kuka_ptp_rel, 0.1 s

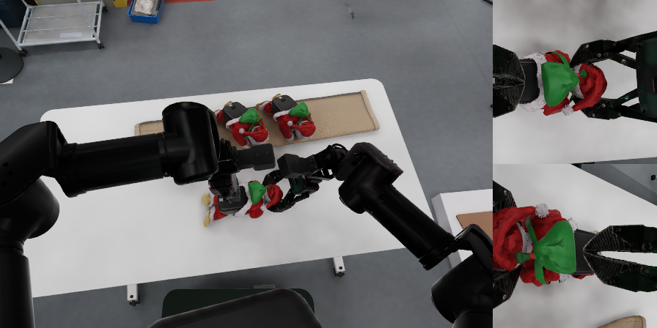R joints -44 -41 58 -86 -9 13 66, 433 -80 59, -12 63 -76, 98 20 1, 48. L joints -91 22 -98 -97 63 67 -23, 424 1 116, -1 -22 -98, -99 -10 3, 0. Camera 152 -10 922, 41 -2 -91, -1 -100 1

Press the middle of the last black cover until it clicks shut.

R: GRIP(3.8)
L: PTP_REL {A1 0.45, A2 -0.18, A3 -0.20, A4 0.32, A5 -0.21, A6 -0.29, A7 0.22}
